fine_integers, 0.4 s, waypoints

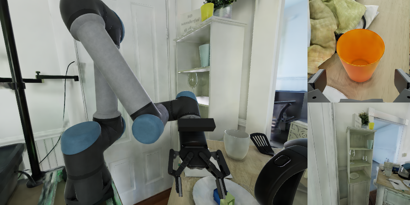R 215 -305 171, -47 -61 -64, -79 61 0, 85. Camera 7 -458 434, 51 84 -18, 85 -53 -4
21545,-30518,17059,10275,-20734,4749,8475

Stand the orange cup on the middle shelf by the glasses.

20134,-32196,15455,10150,-20749,4754,8491
